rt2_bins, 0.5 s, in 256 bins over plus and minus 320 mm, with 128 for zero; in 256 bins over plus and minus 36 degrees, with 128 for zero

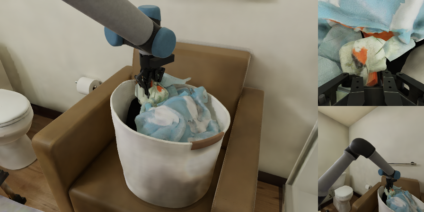R 674 -179 29, -1 0 -100, -88 48 1, 22. Camera -34 -466 467, 78 28 -56, 33 -94 0

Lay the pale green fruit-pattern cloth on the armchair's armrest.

0 128 128 140 128 128 128 255
